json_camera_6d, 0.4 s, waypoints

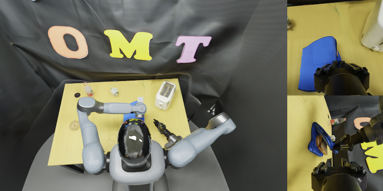R 88 208 1355, -61 -56 56, 2 -72 -70, 29. L -21 128 1455, 2 13 99, 100 4 -2, 9. Camera 1406, 0 -53 -85
{"right": {"position": [0.088, 0.208, 1.355], "rotation": [-0.789, 0.415, -0.453, 0.022, -0.718, -0.696], "gripper": 0.029}, "left": {"position": [-0.021, 0.128, 1.455], "rotation": [0.043, -0.991, 0.124, 0.999, 0.040, -0.025], "gripper": 0.009}}

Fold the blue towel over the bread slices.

{"right": {"position": [0.088, 0.208, 1.355], "rotation": [-0.791, 0.413, -0.452, 0.019, -0.721, -0.692], "gripper": 0.030}, "left": {"position": [-0.020, 0.131, 1.456], "rotation": [0.045, -0.990, 0.134, 0.999, 0.042, -0.027], "gripper": 0.022}}
